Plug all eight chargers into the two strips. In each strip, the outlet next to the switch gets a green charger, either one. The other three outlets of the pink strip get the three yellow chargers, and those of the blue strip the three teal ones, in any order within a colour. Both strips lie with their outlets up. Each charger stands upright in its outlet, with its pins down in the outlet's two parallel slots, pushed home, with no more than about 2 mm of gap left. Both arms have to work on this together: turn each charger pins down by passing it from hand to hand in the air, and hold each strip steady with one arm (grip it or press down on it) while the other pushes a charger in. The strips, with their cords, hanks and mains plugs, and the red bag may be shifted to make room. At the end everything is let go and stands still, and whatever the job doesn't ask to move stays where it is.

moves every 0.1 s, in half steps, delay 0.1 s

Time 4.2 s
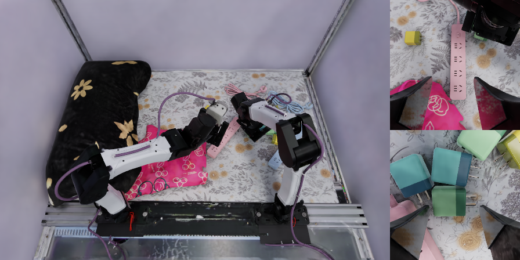C559 R560734385545585528552500415076 L517694368553547571579502439062

R499532487493498507500
R500530486491498506500
R503530482491498506500
R503530482491498506500
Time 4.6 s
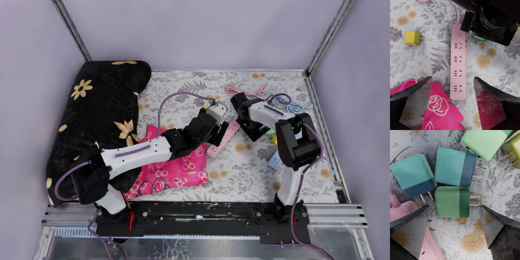C559 R560734386545585528552501415076 L517694368553547571579502439062

R503530482491498506500
R503526485492498504500
R503516492495500504500
R501508498
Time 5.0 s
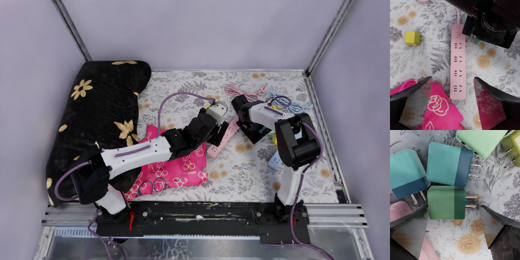C559 R560737384543587526553499415075 L517694368553547571579502439062

R501504498
R501504498497500500460
R501504498497500500460
R502504497497500500460
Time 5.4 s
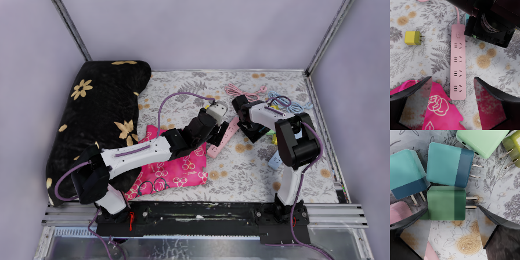C559 R560737384542587526553500415061 L517693368553547571579502439062

R502504497497502500460
R501504496497502500460
R501504496497502500460
R502502497
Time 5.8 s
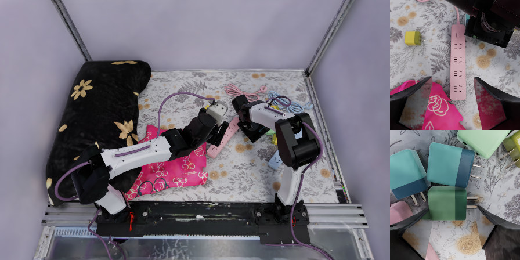C559 R560737383542587526553499415061 L517693368553546571579502439062

R502500497
R500492493
R496482488
R492474473
R487466459
R485468448
R485468445
R485476462
R488482482507502500490
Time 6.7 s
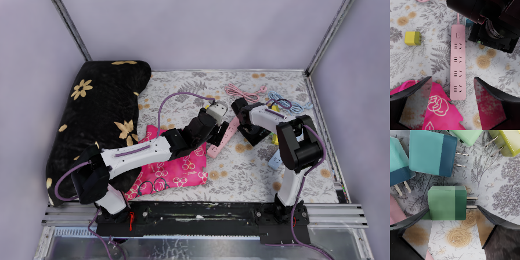C559 R559736377542588523553496415061 L517693368553546571579502439062

R492492494507502500490
R491498499507502500490
R492500497506502499490
R492502497506502499490
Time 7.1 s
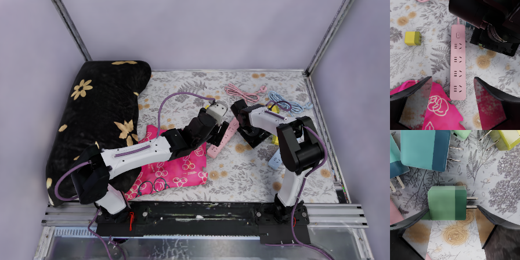C559 R559737376542588523553497415061 L517693368553546571579502439062

R493502495
R493502495
R492500494503500500514
R493498493503500500514
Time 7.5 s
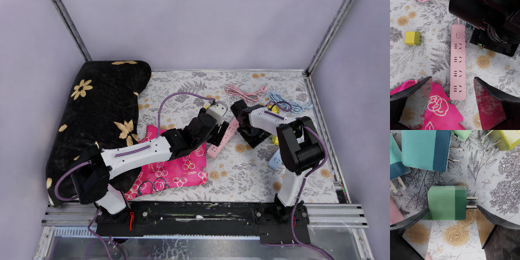C559 R559737376542587524552498415061 L517693368553546571579502439062

R493484493503500500514
R492468494
R492442494499494502500
R492418497498488503500
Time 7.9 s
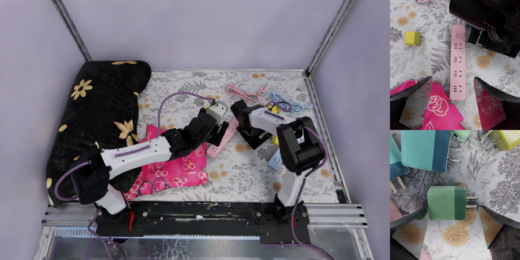C559 R559737376543587523552497415074 L517693368553546571579502439062

R490402500494468508500
R490396508492448514500
R493412507489424516483
R497428505485408519483
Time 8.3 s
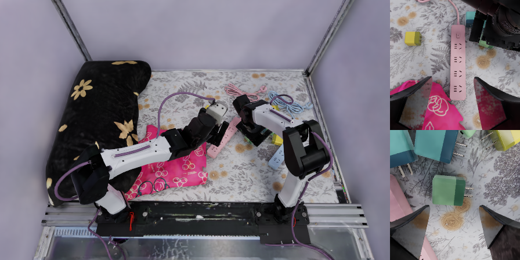C559 R558727376533591525567496426070 L517693368553546571579502439062

R492440504487394518488
R487442508495386518500
R482440515507380517500
R483438517517378517500
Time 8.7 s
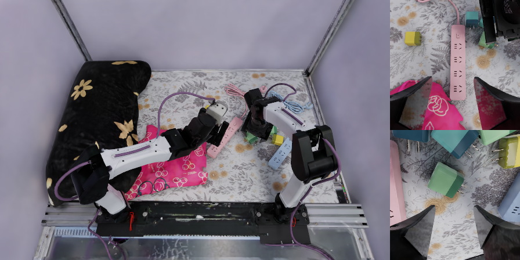C559 R559722374510596527596498471058 L517693368553546571579502439062

R484444516525378513500
R488450511530380509500
R486464512534388507500
R485474514537398506500
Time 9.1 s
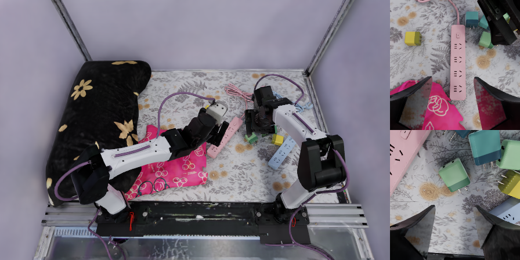C559 R560719374491594533598504518058 L517693368553546571579502439062

R485492519535422505500
R483504520531442505500
R482502522525464506500
R484496523521478505500
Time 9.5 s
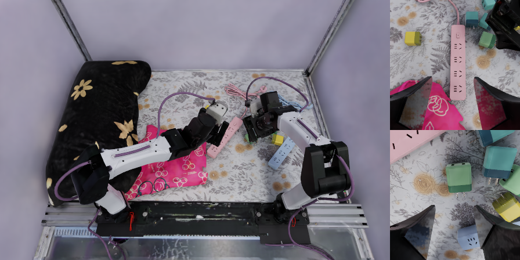C559 R560723373478591535587502549058 L517693368553546571579502439062

R487484525518488505500
R488478524515492506500
R489478519514496505500
R490480515511496505500
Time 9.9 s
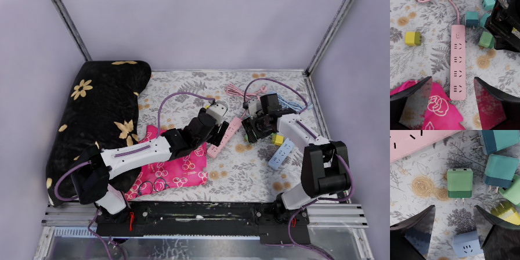C559 R559724374477590537586501551058 L517693368553546571579502439062

R490480515511498505500
R489480512511498505500
R490480510509498504500
R493482507508498503500
